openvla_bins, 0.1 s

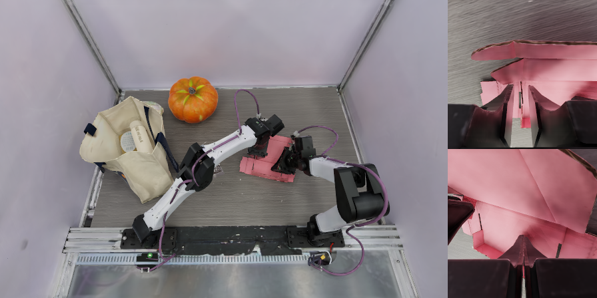R 214 79 1040, -40 0 92, 84 40 36, 0. L 139 26 1051, 9 18 98, 97 20 -13, 19. Camera 962, -2 -50 -87

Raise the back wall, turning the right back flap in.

128 128 128 128 128 128 0 127 129 128 128 127 128 40
